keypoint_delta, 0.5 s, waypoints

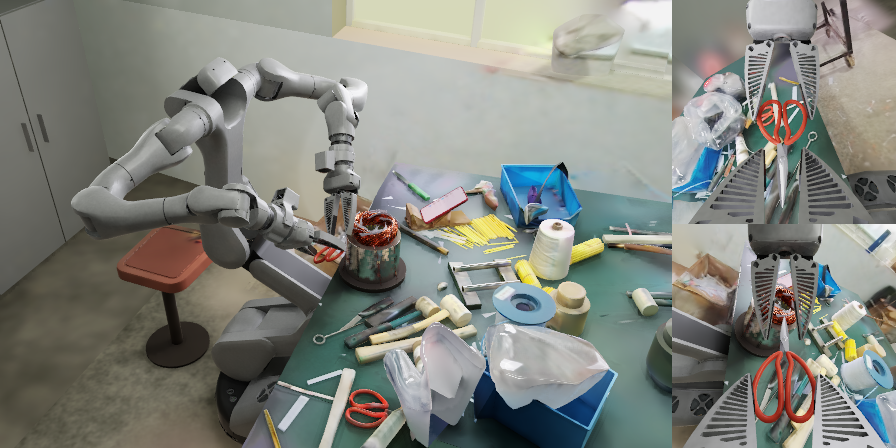R -22 974 1311, 59 68 43, 81 -46 -37, 82. L 10 970 1387, -1 64 -77, -81 44 38, 45. Camera 1226, 0 56 83, 100 0 0

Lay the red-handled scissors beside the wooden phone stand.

R500500500533482485468518515 L504511489503497498496501502
